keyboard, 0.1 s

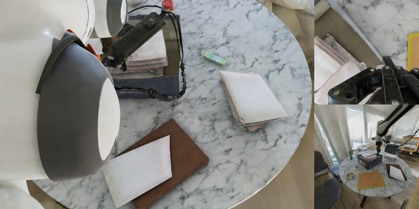R -155 675 579, 0 100 1, -67 0 -74, 1. Camera 869, -7 83 55, 100 9 0

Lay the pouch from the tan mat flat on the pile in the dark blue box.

> d6 f1 w6 x1
